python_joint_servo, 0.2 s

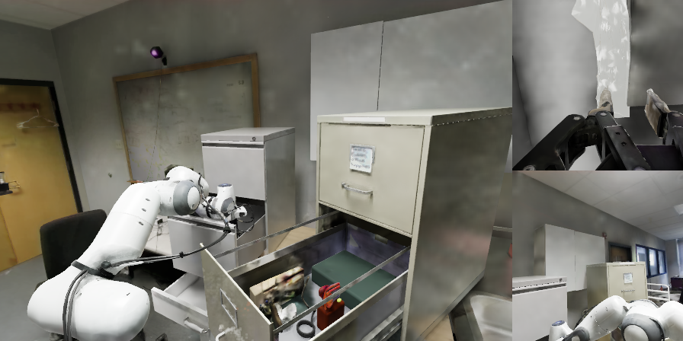R joints 20 51 -5 -78 3 135 10, 735 213 116, 12 1 -99, -9 100 0, 40. Camera -171 -547 806, 81 53 -24, 54 -84 -4
arm.servo_j([0.348, 0.893, -0.085, -1.357, 0.054, 2.362, 0.175])
arm.gripper.move(0.040)

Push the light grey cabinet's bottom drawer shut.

arm.servo_j([0.360, 0.812, -0.087, -1.391, 0.050, 2.315, 0.184])
